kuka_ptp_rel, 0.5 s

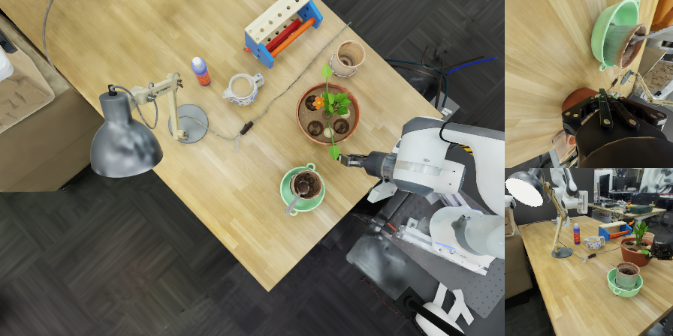R joints 33 9 -25 -155 159 149 -103, 444 61 113, 67 22 -70, 48 60 64, 0. Camera 578 331 1051, 6 -7 -100, -77 -64 0

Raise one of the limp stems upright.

PTP_REL {A1 -1.95, A2 -7.92, A3 -0.41, A4 3.71, A5 -10.21, A6 10.52, A7 7.05}
GRIP(0.0)
